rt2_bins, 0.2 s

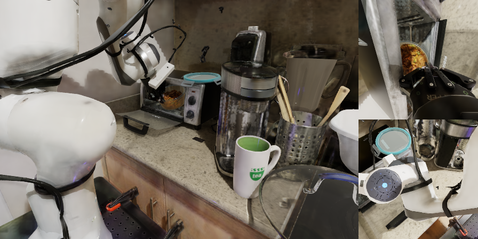R 568 327 106, 50 2 -86, -86 -3 -50, 7. Camera -73 -379 410, 68 62 -39, 67 -74 -1

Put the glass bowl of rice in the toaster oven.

0 129 128 129 129 127 128 180
